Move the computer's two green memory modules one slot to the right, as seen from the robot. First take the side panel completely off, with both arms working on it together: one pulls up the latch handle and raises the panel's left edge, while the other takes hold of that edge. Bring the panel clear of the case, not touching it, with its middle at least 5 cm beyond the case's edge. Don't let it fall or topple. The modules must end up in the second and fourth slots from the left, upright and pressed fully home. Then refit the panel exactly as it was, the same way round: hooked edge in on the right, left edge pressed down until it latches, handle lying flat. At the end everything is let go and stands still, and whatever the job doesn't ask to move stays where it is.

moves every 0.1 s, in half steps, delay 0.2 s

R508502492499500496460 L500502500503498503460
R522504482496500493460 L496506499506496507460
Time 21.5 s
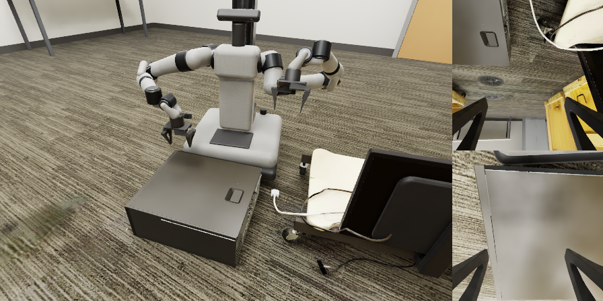C535 R449649477502600500596498473089e406591550 L555598457486584447596499473089e616592529

R527506477496500491460 L496508499506496507470
R529504476496500491471e501494479 L496508499506494509490
R527502477496500491487e498482476 L496510501507494511500
R522496472494500491500 L496512501509494510500
R519498470494500491500 L496512501509496510500
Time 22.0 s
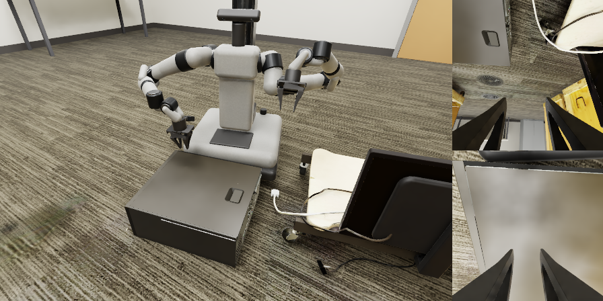C535 R455651474509600499596491473028e407594548 L555598457484584448597503476045e616592529

R531504476497500488500e505504480 L494510500509496510500
R532506478497500488500e505496478 L496510499507494511500
R524498471494500491500 L496510499507494511500
R526498471494500491500 L498510499506494509500
R529502474496500491500 L496510501508494508500e498514499
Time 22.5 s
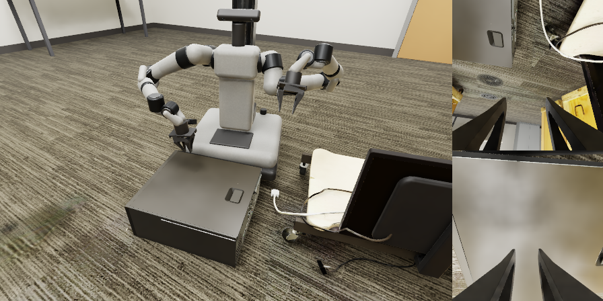C535 R458653469515599497595485472026e408594543 L554600456481585452597511480045e616593530

R532504478495500489500 L496510501509494510500e498514499
R529502476495500489500e508508482 L496502499504494509500
R531504476497500488500e507506480 L497500497504494509500
R527502475496500491500 L496506499506496507500
R529498474494500491500 L496506499504496509500
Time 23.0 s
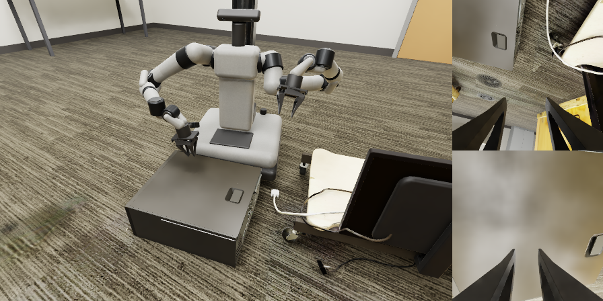C535 R463654463522597494593477471026e410598540 L554602456478587456597518486045e616595530

R530502478496498491500 L496506499507494511500
R530504478497500488500 L496508499507494511500
R532504478497500488500 L496510499509494510500
R532502478495498489500 L496510501509494510500
R532504478496498491500 L496510501507494511500
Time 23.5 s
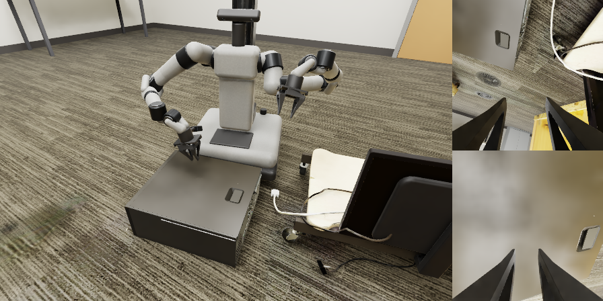C535 R468655457528596491591471470026e413602536 L553603455475587457597524490045e616596531

R532504480495498489500 L496510499507494511500
R532504480495498489500 L494510500507494511500
R530504480496500491500 L494510500506494509500
R530502478496500491500 L496510501506494509500
R532502478497500488500 L496512501509496510500
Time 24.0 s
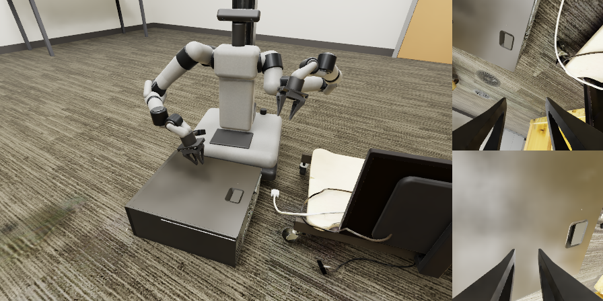C535 R473656452534593488589464471026e417607533 L552604455471587460595530496045e615597532

R530504478497498488500 L496512501509496510500e496516501
R532502478495498489500 L496510499509494510500e496516501
R532502480495498489500 L495502497504494509500
R532502480495498489500 L498502499504494507500
R530504478496500491500 L496504499504494507500
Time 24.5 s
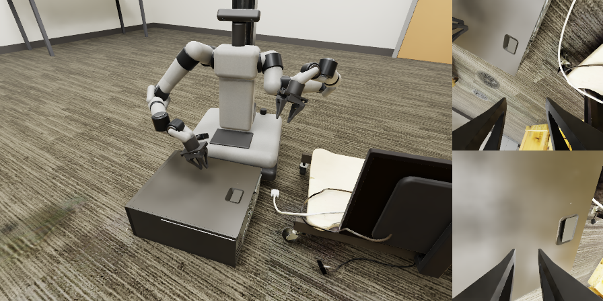C535 R478657446541590486585457472026e421611529 L551607455466587464593537502045e615600533

R530502478498500490500 L496506499506494509500
R530502480497500488500 L494508500507494511500
R530502478495500489500 L494508501507494511500
R532500478495498489500 L496510501507494511500
R532502478495498489500 L494510501509496510500
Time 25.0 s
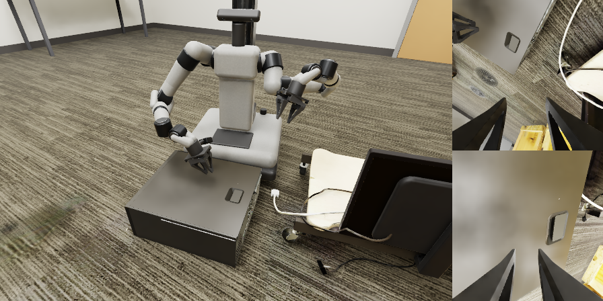C535 R484659441547587484582450472026e425615525 L551607454464586464591541508045e615600534

R529500476496500491500 L494510501509496510500
R529498476495500489500 L494508500507494511500
R525500477495500489500 L496508499507494511500
R525502477496500491500 L496510499507494511500
R528502479496500491500 L494510500507494511500e495516503
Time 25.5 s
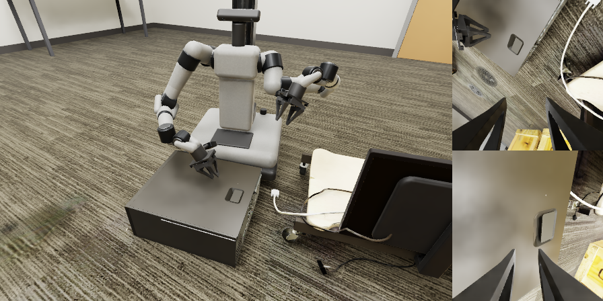C535 R490660436553583482578444473026e431618522 L551608454460585466588546514045e614601535

R530502478495500489500 L496510499509494510500e495518503
R530502478495500489500 L496504499507494511500
R528504481496500491500 L499504496506492509500
R530502480495500489500 L496508499507492511500
R526502479495500489500 L494510501506494509500
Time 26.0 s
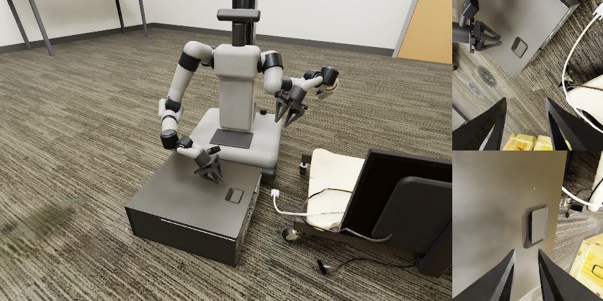C535 R495663432559579480574438474026e436621518 L550610454455584469583552520045e613604536

R527508483498500492500 L494510500507494511500
R526512487 L494512500510492514500
R527514491 L494512500510490514500
R529516493 L494512500510490514500
R529518493 L492512500510492514500e491518506
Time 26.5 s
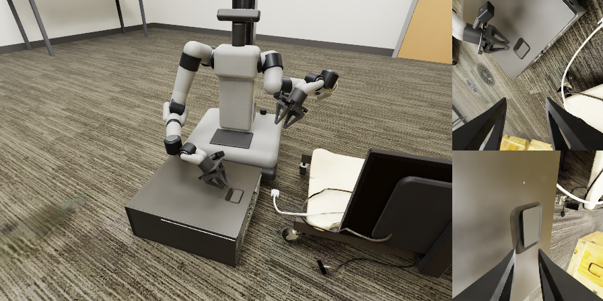C535 R500666427562576478571435474026e442623515 L549612453451582470578556528045e613605537

R521508495 L494510501507496511500e492518502
R514498499 L495510497510490516500
R508494500 L492514494516482523500
R508494500 L490522494522478530500
R506496500 L487524497522480532500
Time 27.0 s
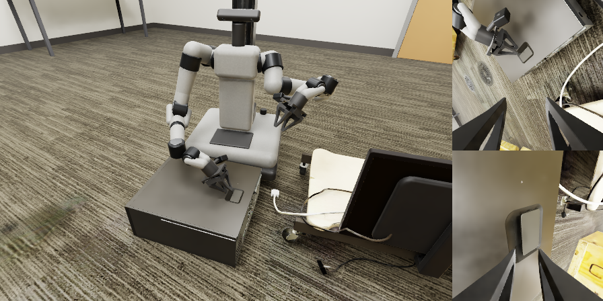C535 R503669426562575478571434474026e445624514 L548615453444578472568562539045e611609540

R506496500 L489524497522480532500e481534521
R506496500 L489524497520478530500e477538522
R504498499 L492518492518478531500
L493518489517478529500
L492524492522478530500
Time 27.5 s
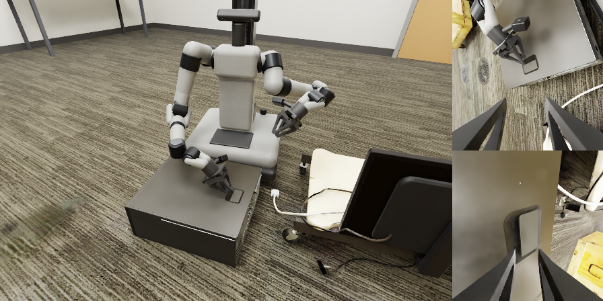C535 R503669426562575478571434475026e445624514 L545620452430567475543567561045e608615545

L492524494522478530500e473532523
L491522496520478532500e468536522
L492518494520478530500
L493516489519478528500
L490522494522478530500
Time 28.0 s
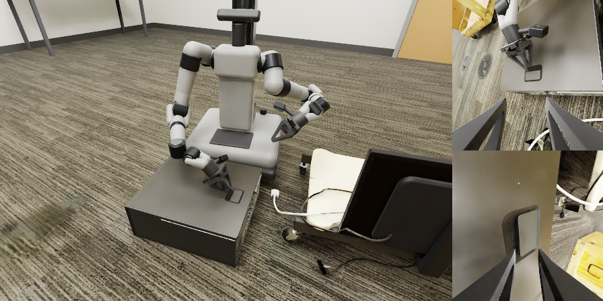C535 R504668426563575478570434475026e445624514 L543625450420553472514562577045e603621549

L492522494522478530500e469526524
L492522494522478530500e465530523
L494520493528484522500
L496516491532490513500
L492516492537496509500
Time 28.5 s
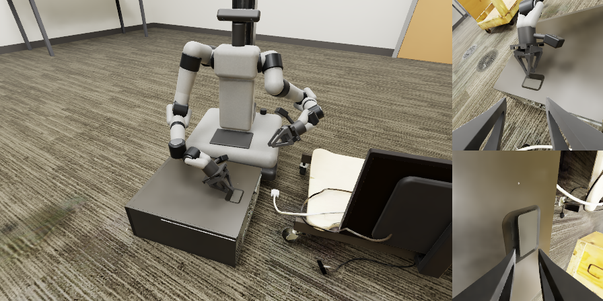C535 R504668426563575478570434475026e445624514 L541631448415540466486546588045e598625553

L488520495539498509500
L490522494539498507500
L494524493539498507500
L494522493541498508500
L494520493541496508500
